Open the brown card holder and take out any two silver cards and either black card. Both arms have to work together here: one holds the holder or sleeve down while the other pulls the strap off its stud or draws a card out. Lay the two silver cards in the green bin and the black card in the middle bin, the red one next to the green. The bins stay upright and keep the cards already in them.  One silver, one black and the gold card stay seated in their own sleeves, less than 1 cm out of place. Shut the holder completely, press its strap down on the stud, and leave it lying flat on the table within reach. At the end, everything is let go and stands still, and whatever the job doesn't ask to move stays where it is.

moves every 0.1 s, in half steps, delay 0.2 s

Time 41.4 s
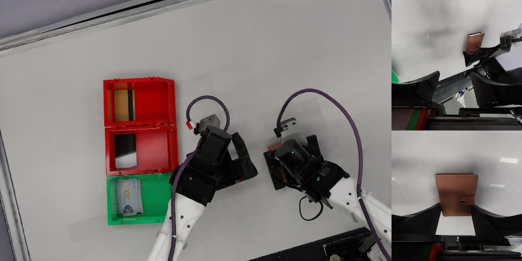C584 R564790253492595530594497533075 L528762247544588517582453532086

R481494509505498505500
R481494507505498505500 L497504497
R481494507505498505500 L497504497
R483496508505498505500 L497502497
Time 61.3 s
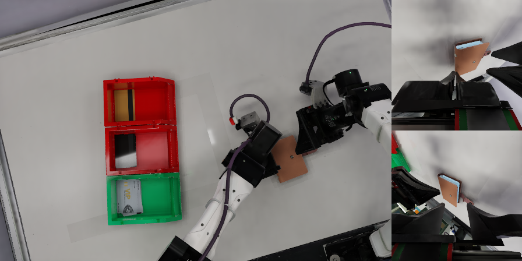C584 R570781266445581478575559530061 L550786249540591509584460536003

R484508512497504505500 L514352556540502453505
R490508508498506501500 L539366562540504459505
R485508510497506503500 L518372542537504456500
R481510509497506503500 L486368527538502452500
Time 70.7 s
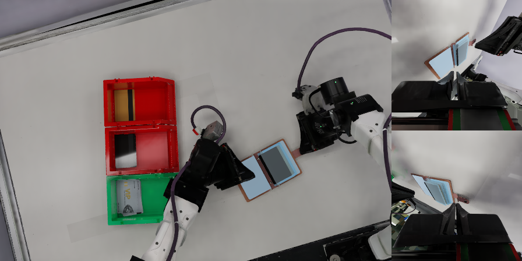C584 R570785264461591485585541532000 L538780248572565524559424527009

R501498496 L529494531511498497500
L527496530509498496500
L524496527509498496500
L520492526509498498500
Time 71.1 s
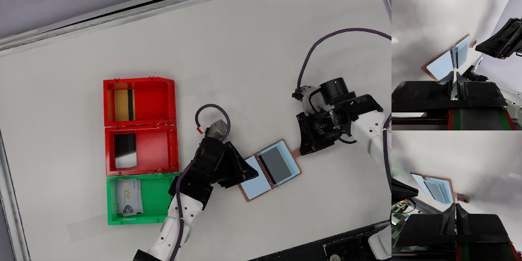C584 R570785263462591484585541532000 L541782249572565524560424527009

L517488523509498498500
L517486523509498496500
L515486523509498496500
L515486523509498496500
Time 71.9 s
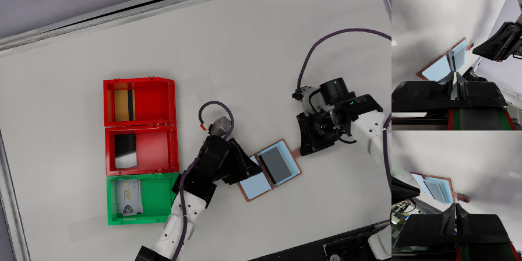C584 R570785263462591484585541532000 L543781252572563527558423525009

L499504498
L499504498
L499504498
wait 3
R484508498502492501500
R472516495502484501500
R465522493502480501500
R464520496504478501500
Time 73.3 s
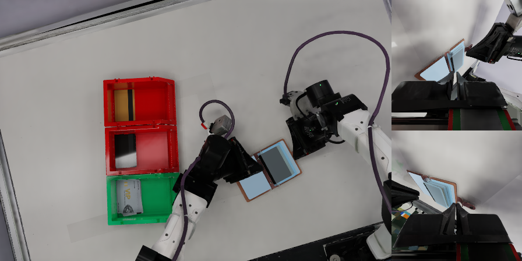C584 R566789261464591478583542538000 L543781253572563528558423525009

R494520507506496502500
R497524503504496501500
R497524503504496501500
R498522501504496501500
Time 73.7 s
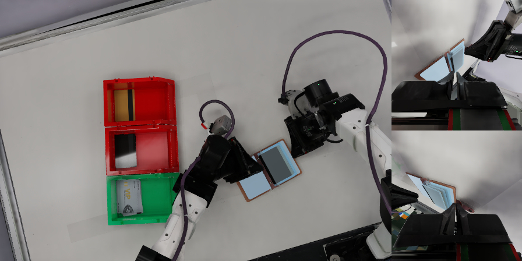C584 R565791262464591479582542539000 L543781253572563528558423525009

R498520499
R500520500
R500520500504496499500
R500520500504496501500
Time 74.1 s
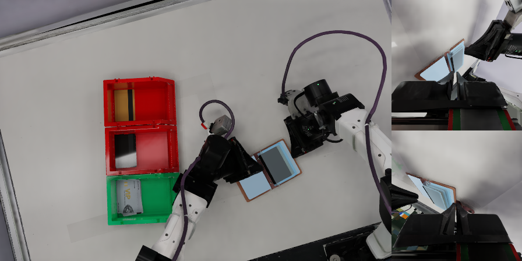C584 R565791262464591479582542539000 L543781253572563528558423525009

R500520500504496501500
R500518500
R502516501504496499500
R502514501
R502514501
R502514501
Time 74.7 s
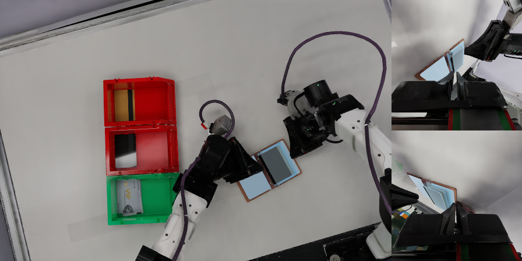C584 R565791262462590479581543539000 L543781253572563528558423525009

R502514501
R502514501
R502514501
R502514501
R502514501
R502514501
R502514501
R502514501 L505510497500494500500
R502514501 L509518496500486500500
R502514501 L511514499502488501500
R502514501 L515508506506486500500
R502514501 L516500517509484496500
R502514501 L514502518511482497500
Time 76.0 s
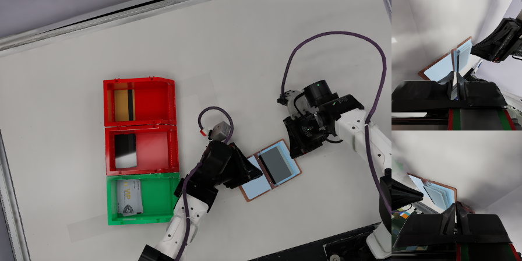C584 R565791262462590479581543539000 L543785249570566527559425530009

R502514501 L512500516509486496500
R502514501 L515496523511490497500
R502514501 L516494525511494497500
R502514501 L516496525509494496500
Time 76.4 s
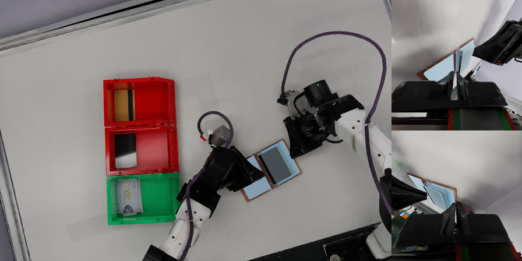C584 R565791262462590479581543539000 L545787249568566532557425533009

R502514501 L518496526509496496500
R502514501 L516490525509498496500
R502514501 L514484525511498497500
R502514501 L513486522511498499500
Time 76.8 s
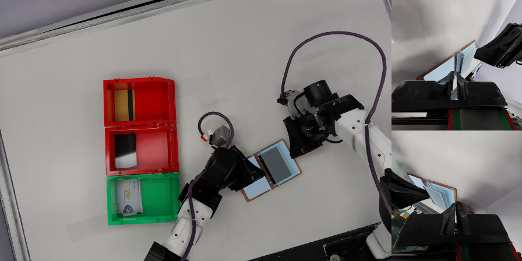C584 R565791262462590479581543539000 L546789249568566533556425535009

R502514501 L513486522511498499500
R502514501 L511486522511498499500
R502514501 L511484522509498498500
R502514501 L509486519509498498500
R502514501 L508486517507500498500
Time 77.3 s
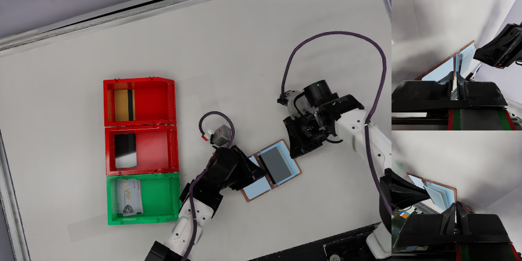C584 R565791262462590479581543539000 L546789250568566534556425534009

R502514501 L507486514507500498500
R502514501 L507486512505500495500
R502514501 L504488507505500497500
R502514501 L502490507
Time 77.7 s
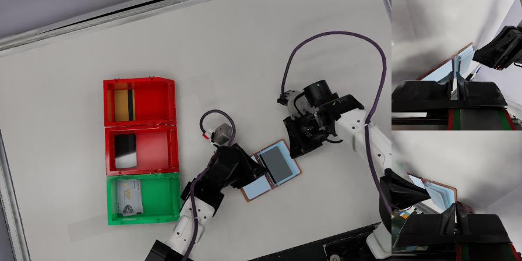C584 R565791262462590479581543539000 L547789251567565535556424533009

R502514501 L503490505
R502514501 L503492503
R502514501 L502494501
R502514501 L497502495
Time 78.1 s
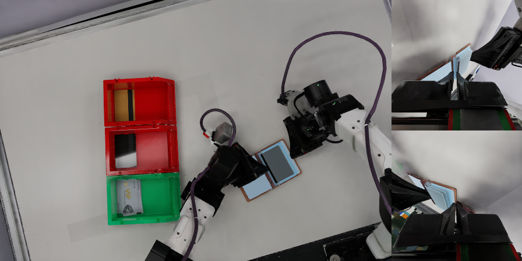C584 R565791262462590479581543539000 L548787253568563537555423531009

R502514501 L496506491
R502514501 L496506491
R502514501 L496506491
R502514501 L496506491
R502514501 L496506491
R502514501 L492506490
R502514501 L491504489
R502514501 L487502488
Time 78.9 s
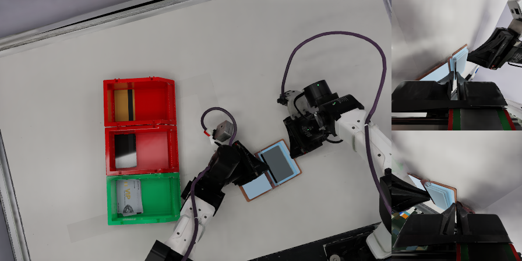C584 R565791262462590479581543539000 L548787253568563537555422531009

R502514501 L485502488
R502514501 L487498488
R502514501 L489494493
R502514501 L491492494
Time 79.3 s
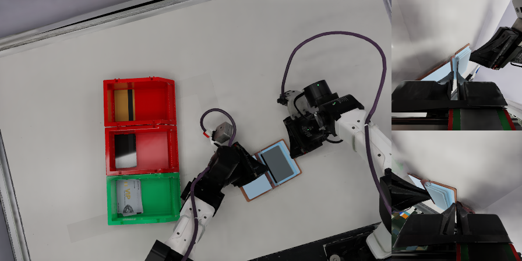C584 R565791262462590479581543539000 L547788252568564536555423532009

R502514501 L491492495
R502514501 L491492495
R502514501 L493492496
R502514501 L497494497
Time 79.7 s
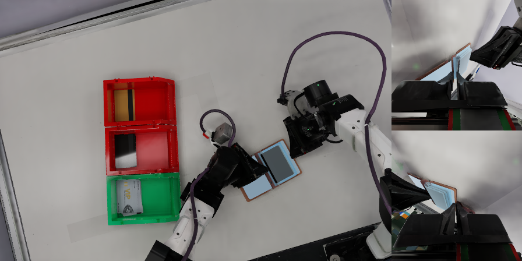C584 R565791262462590479581543539000 L547788252568564536556423532009

R502514501 L498496499
R502514501
R502514501
R504514501
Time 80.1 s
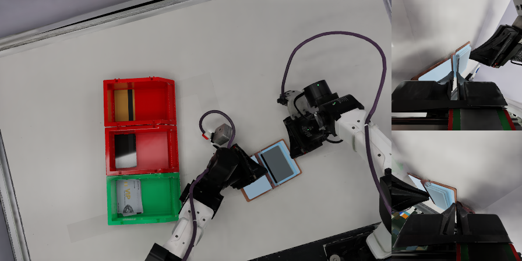C584 R565791262462590479581543539000 L547787251568564536556423532009

R502514501
R502514501
R502514501 L499496502
R502514501 L499492502499500504500
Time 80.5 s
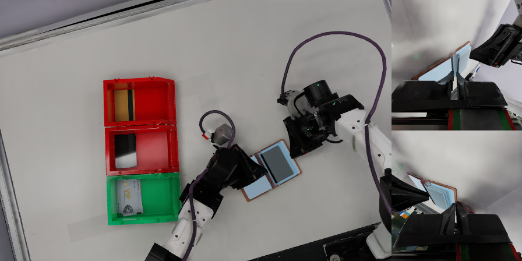C584 R565791262462590479581543539000 L547787251568564536556423532009

R502514501 L499488502
R502514501 L499482502498500506500
R502514501 L506484510
R502514501 L512486516
R502514501 L518490519
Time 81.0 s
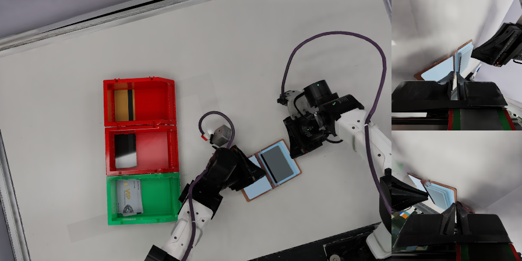C584 R565791262462590479581543539000 L546787249567566534557425533009

R502514501 L520494520
R502514501 L516498517
R502514501 L513502514
R502514501 L511506513
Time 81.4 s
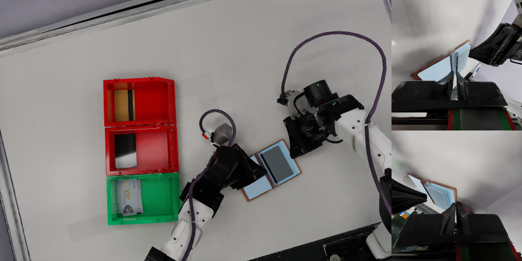C584 R565791262462590479581543539000 L546785251567566534557425532009

R502514501 L509508511
R504514501 L509508511
R502514501 L509508511
R502514501 L509508511
R502514501 L507512506
R502514501 L504516499
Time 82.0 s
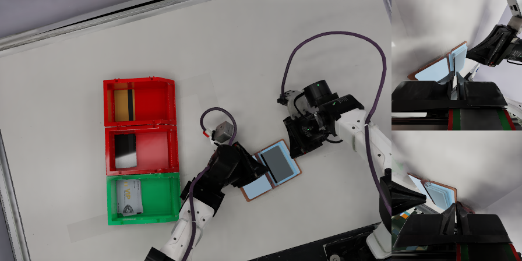C584 R565791262462590479581543539000 L547784253567565536557424531009

R502514501 L501514496
R502514501 L501506496
R504514501
R502514501
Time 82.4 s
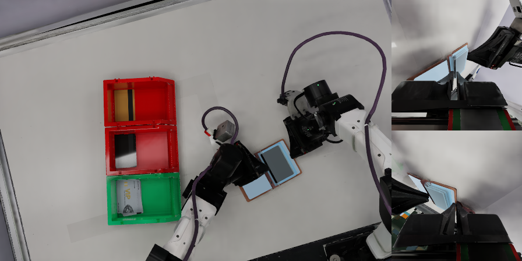C584 R565791262462590479581543539000 L548786253566566535558425532009

R502514501
R502514501 L499504498
R502514501 L499510498
R502514501 L499510498
R504514501 L495514497
R502514501 L493516496
R502514501 L491516494
R502514501 L489518493
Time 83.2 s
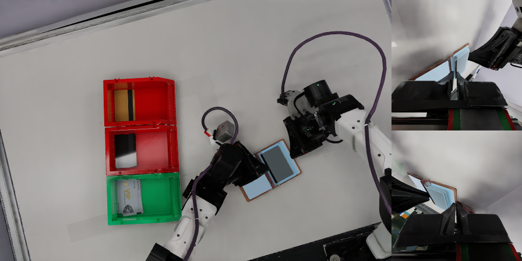C584 R565791262462590479581543539000 L547787252566567535558425533009

R504514501 L489516493
R502514501 L491512495
R502514501 L492508498
R502514501 L494508498
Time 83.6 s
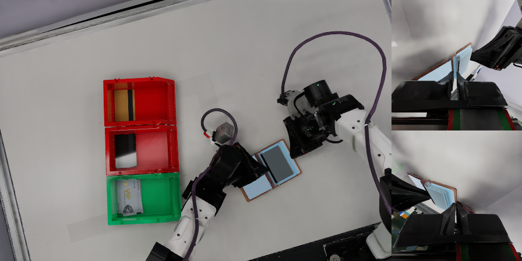C584 R565791262462590479581543539000 L547788252566567535558426533009

R504514501 L492508498
R502514501 L492508498
R502514501 L494506498
R502514501 L497506497
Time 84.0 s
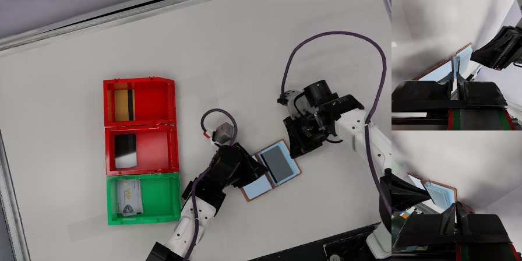C584 R565791262462590479581543539000 L547788252566566535558425532009

R502514501 L497506497
R502514501 L497504497
R502514501 L497504497
R502514501 L497504497
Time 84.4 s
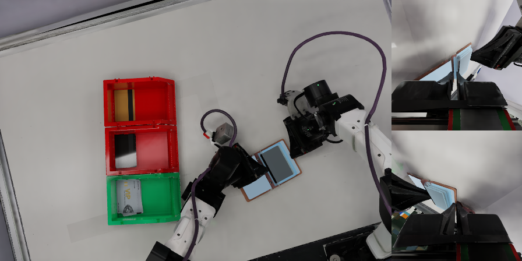C584 R565791262462590479581543539000 L547788252566566536557425532009

R502514501 L497504497
R502514501 L497502497
R502514501 L496502499
R502514501
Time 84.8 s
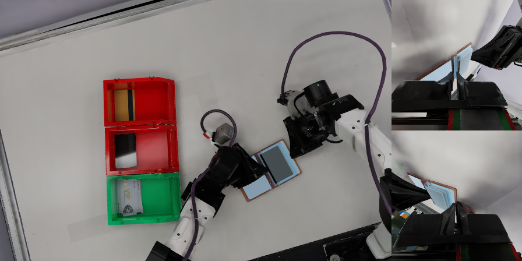C584 R565791262462590479581543539000 L547788251567566535557424532009

R502514501
R502514501
R504514501
R502514501 L493502496497500505500
R502514501 L488504492495500509500
R502514501 L488506492495500509500
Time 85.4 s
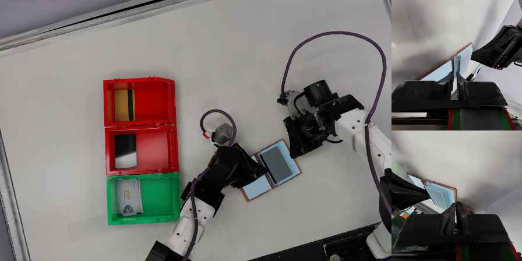C584 R565791262462590479581543539000 L547789251567566535557425532009

R502514501 L489506495495500511500
R502514501 L489508495495500511500
R502514501 L489510495494498513500
R502514501 L489500495491498516500
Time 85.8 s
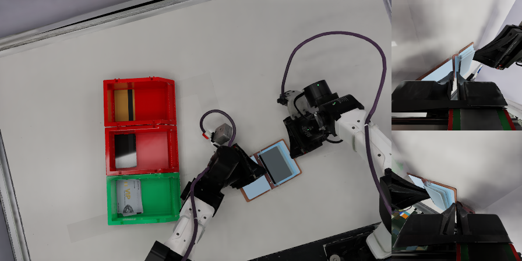C584 R565791262462590479581543539000 L546789251566567534558426532009

R502514501 L489492495491498518500
R502514501 L491482495490498520500
R504514501 L490474497492498521500
R502514501 L498466499494498521500
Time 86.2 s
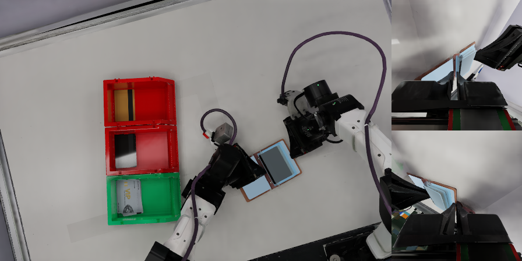C584 R565791262462590479581543539000 L546789250564570531561429535009

R502514501 L503458505497498520500
R502514501 L504458507500498515500
R502514501 L511458507504500507500
R504514501 L513462506507500504500
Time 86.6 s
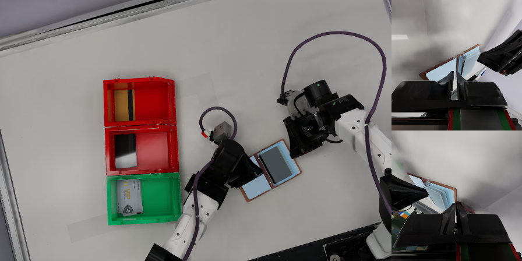C584 R565791262462590479581543539000 L543789250556578527567438541009

R502514501 L515462506510500501500
R502514501 L518458511513502499500
R502514501 L519456513513502497500
R502514501 L519458513513502497500
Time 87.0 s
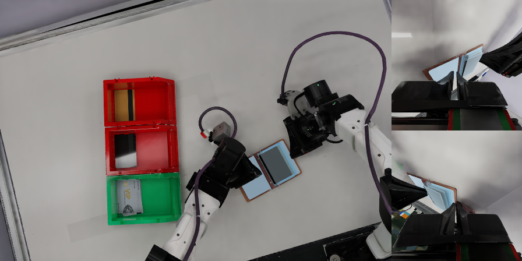C584 R565791262462590479581543539000 L543789249554580525569441542009

R502514501 L513462512511500497500
R502514501 L506474510507500498500
R502514501 L500492506
R504514501 L499504502
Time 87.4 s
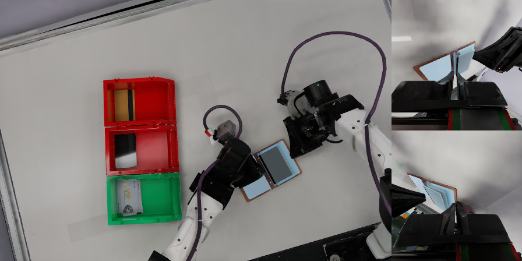C584 R565791262462590479581543539000 L545784251555578529568438538009

R502514501 L496510499
R502514501 L497510497
R502514501 L497510497
R502514501 L497510497
R502514501 L496510499
R504514501 L499510498
R502514501 L499510498
R502514501 L499510498
R502514501 L501512498
R502514501 L502518499
R504514501 L504522499
R502514501 L504522501
